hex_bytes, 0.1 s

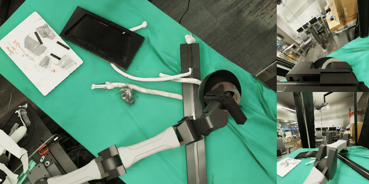R 275 1250 236, 59 30 75, 58 49 -65, 14. Camera 1370, -1 98 18, 100 1 0

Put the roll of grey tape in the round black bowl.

80A7FC7FD800800800FFF
